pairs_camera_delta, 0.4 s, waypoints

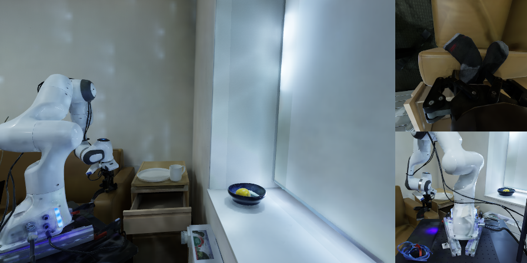R -576 375 1279, -3 95 31, -12 -31 94, 84. Camera 719, 0 -99 -13

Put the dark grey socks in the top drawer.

position x=+3 y=+2 z=+2 rotation rx=+0.8 ry=-0.3 rz=-0.5
